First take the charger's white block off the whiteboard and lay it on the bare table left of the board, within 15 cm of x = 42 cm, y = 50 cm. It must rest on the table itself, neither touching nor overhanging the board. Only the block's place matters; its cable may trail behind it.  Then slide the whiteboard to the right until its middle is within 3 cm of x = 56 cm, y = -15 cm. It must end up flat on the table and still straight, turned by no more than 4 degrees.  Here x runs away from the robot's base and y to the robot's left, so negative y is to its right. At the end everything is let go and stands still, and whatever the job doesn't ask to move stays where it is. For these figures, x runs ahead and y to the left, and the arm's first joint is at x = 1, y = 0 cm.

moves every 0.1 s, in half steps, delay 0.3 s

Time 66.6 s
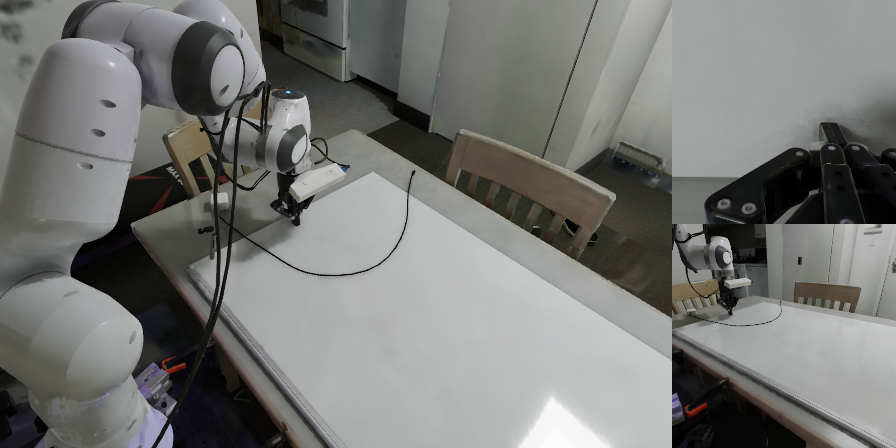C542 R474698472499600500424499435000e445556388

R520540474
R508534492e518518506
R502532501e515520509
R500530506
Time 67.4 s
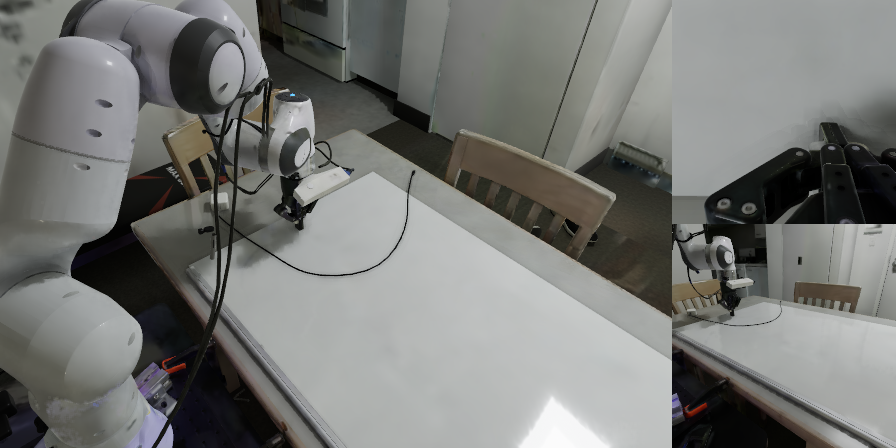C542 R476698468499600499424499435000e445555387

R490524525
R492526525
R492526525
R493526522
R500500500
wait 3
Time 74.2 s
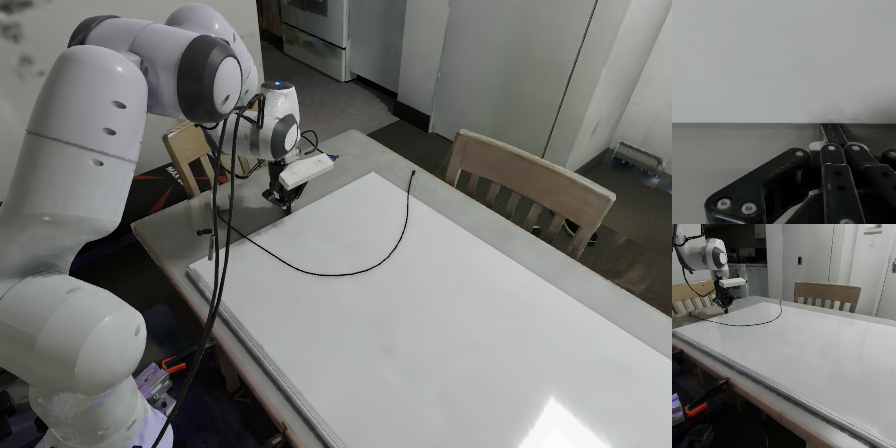C542 R468700484500600499423500436000e442563394

R540518436
R544520429
R547522424
R550524421e524486480
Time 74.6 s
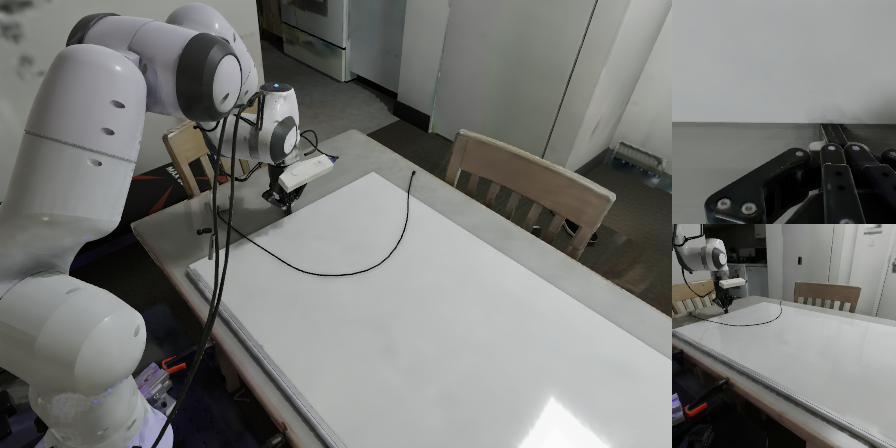C542 R468700483500600502423501436000e442562393

R557526416496496501500
R559524413494496501500
R555526416494496501500
R550522419494496501500
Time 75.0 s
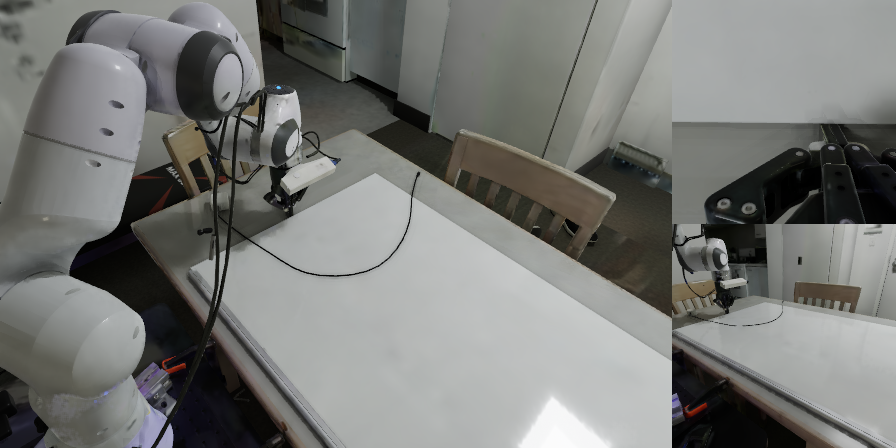C542 R471700480500600502423501436000e443561392

R547524424494496500500e518488483
R550526419494496500500
R548526422494496500500
R544528429494496500500
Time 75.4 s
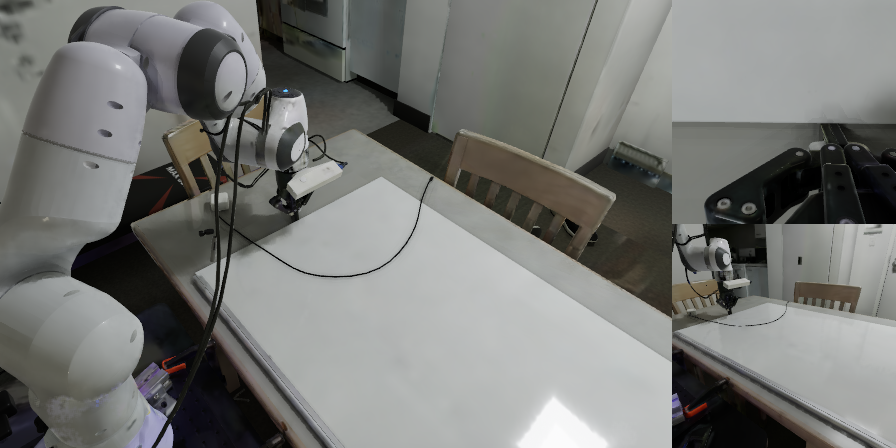C542 R474700477500600502423501436000e445559390

R532526447496496499500
R523524461496496499500
R519522468496496499500
R516522473496496499500
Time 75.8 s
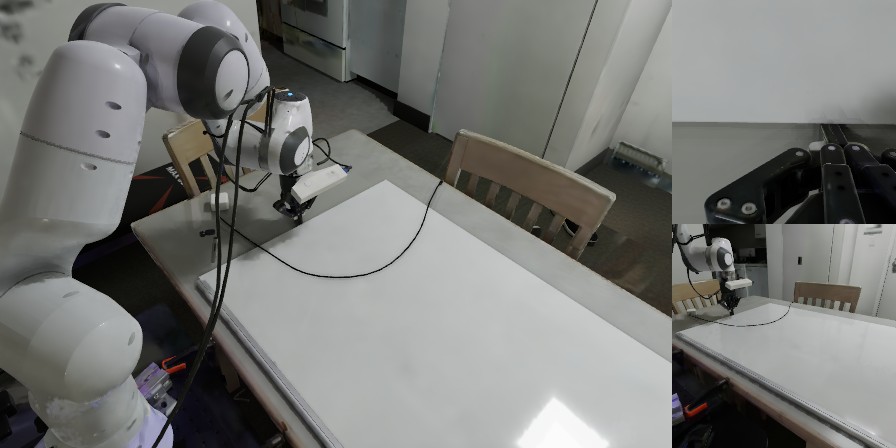C542 R476700474500600502423501437000e446558389

R513522478496496499500
R510522483496496499500
R508522490496496499500
R506522492496496501500
R506522492496496501500
R506522492496496501500
R506524492496496501500
R506524492496496501500
R500500500500500500500
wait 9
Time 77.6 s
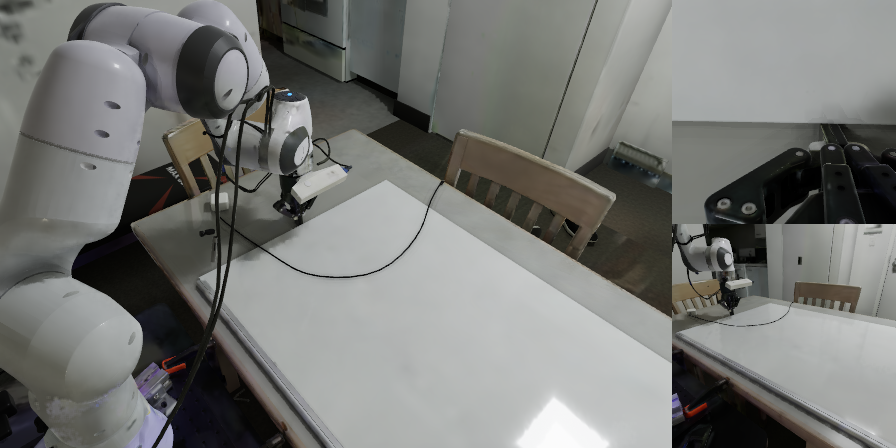C542 R476700474500600502423501436000e446558389

hold
R493486506
R489472513
R481432515498500500540
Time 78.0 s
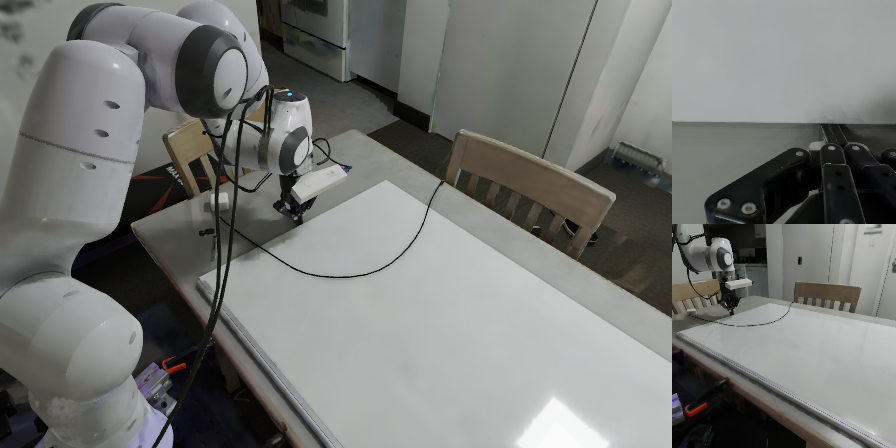C542 R476700474500600502423501437000e445558389

R476392518498500500540
R475360515498500500540
R473344507500502500540
R475358500500502500540
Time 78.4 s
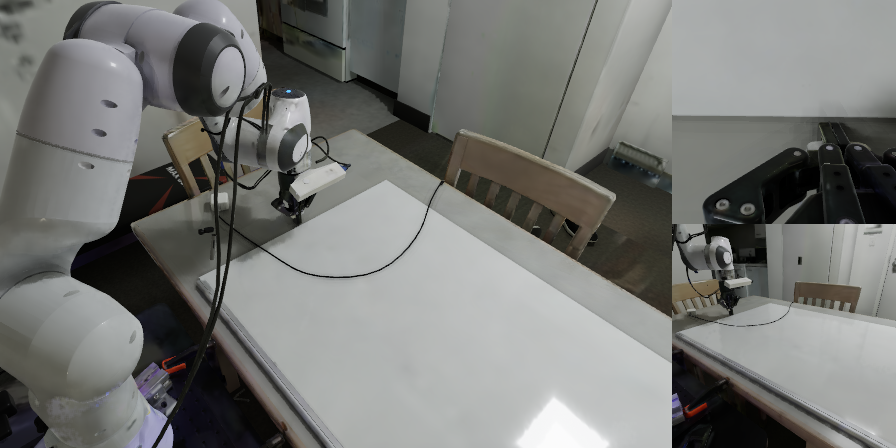C542 R474695474500600500423500436012e444555387

R478378493500502502540
R481424488500502502540
R487462489500502502540
R490486492500502500532
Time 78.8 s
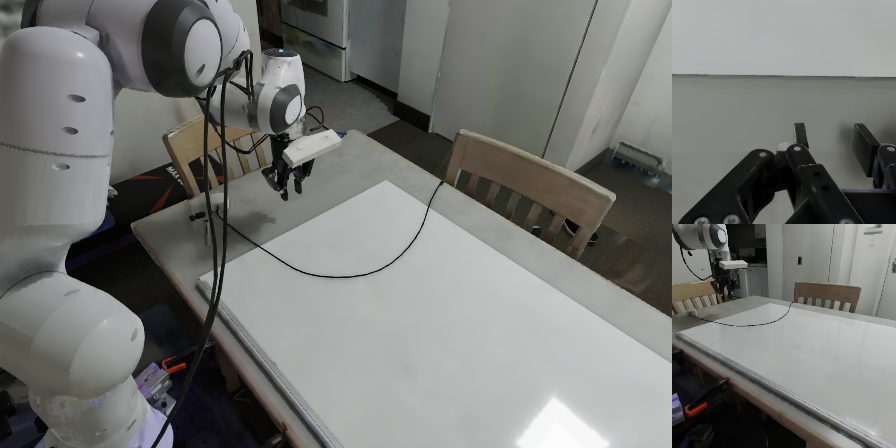C542 R472674476500600500423500436047e440547382

R492498494500502500523
R493498498500502500514
R496494501502502500505
R497492503
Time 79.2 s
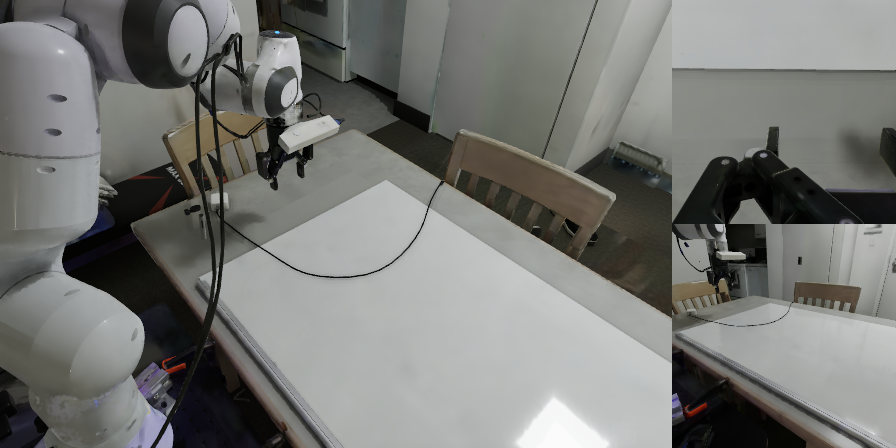C542 R471670475499600499423499436083e438544378

R499492502
R502494500
R504496499
R503498497
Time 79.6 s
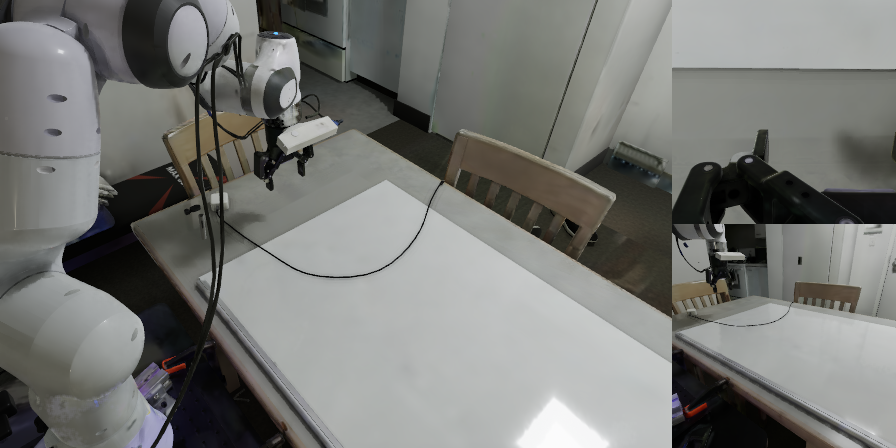C542 R470670475499600499423499437088e438544378

R504500499
hold
hold
hold
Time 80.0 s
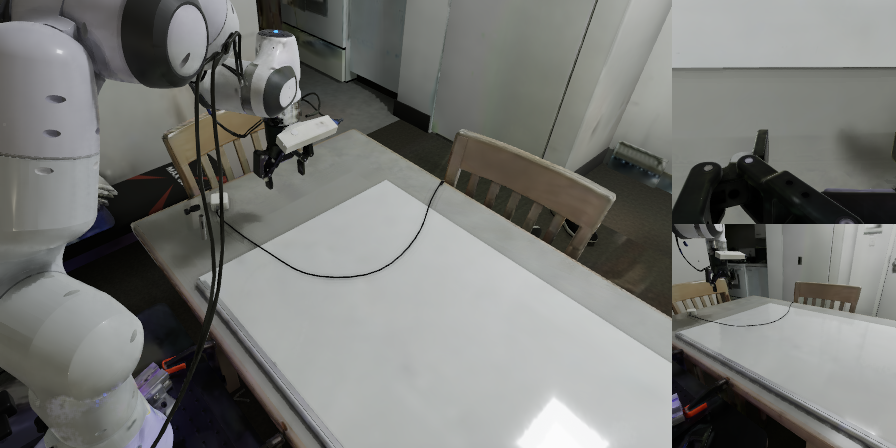C542 R470669475499600500422499437088e438543378

hold
hold
hold
hold
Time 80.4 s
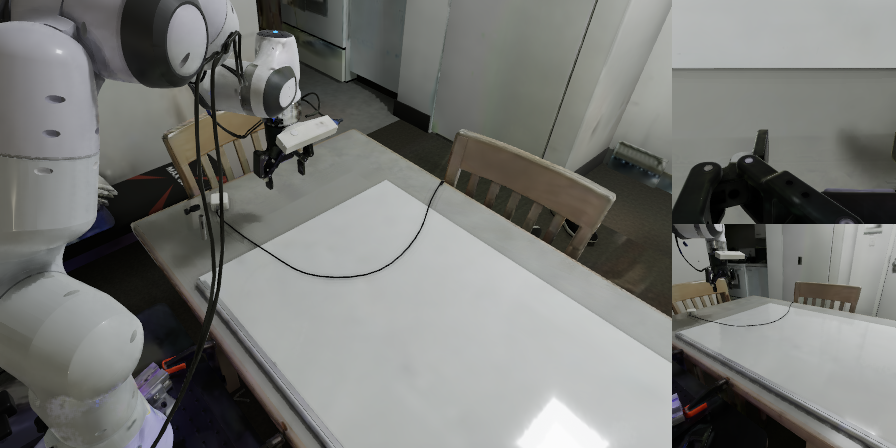C542 R470669475499600500422499437088e438543378

hold
hold
hold
hold
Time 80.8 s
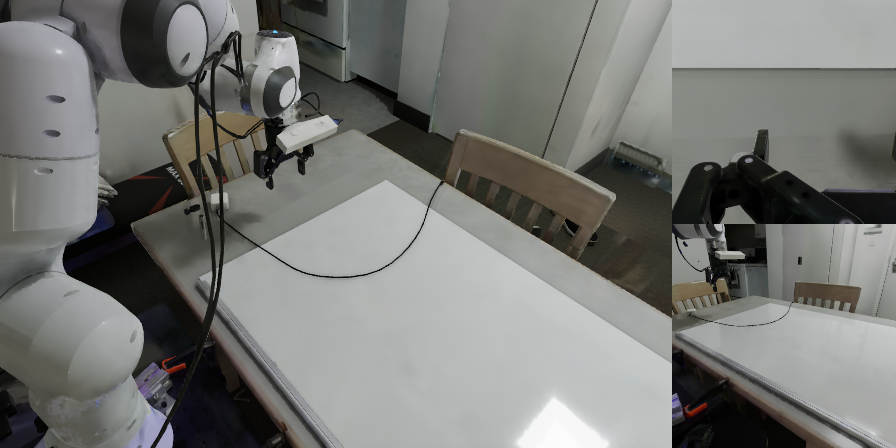C542 R470669475499600500422500437088e438543378

hold
hold
hold
hold
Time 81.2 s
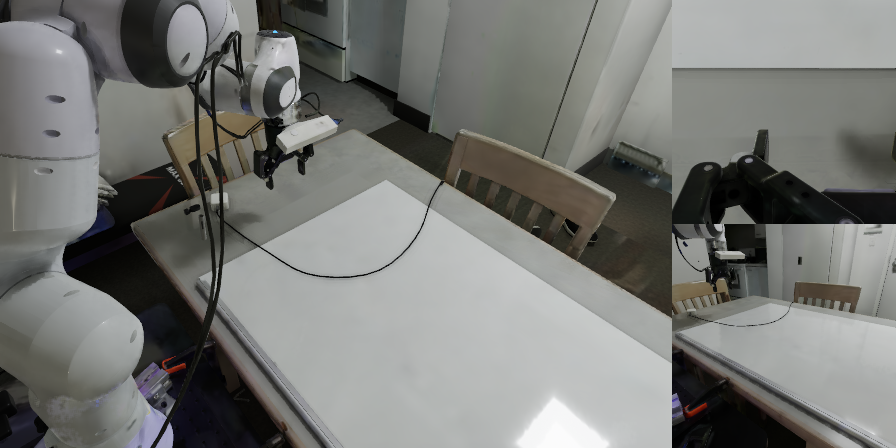C542 R470669475499600500422500437088e438543378

hold
hold
hold
hold
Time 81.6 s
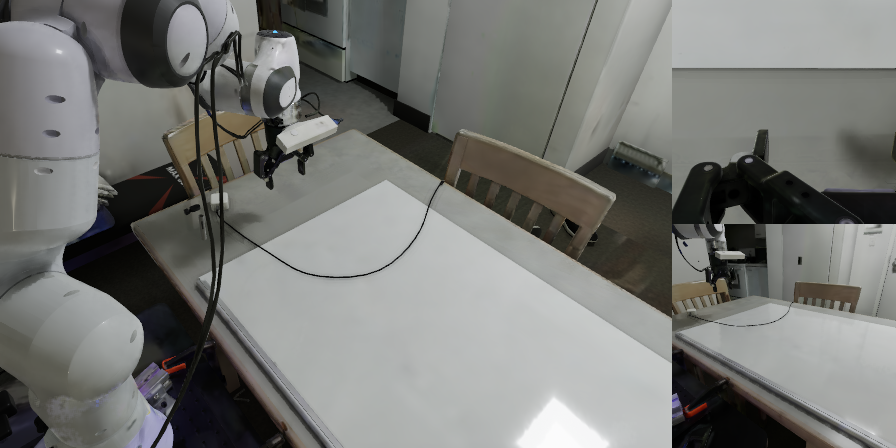C542 R470669475499600500422500437088e438543378

done
